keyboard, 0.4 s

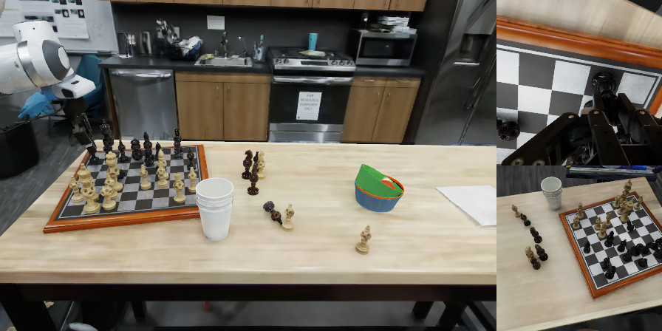R -448 411 806, 16 98 9, -38 -2 92, 21. Camera 481, 1 49 87, 100 -3 0

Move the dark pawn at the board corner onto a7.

> a1 f2 s1 i1 q1 x21
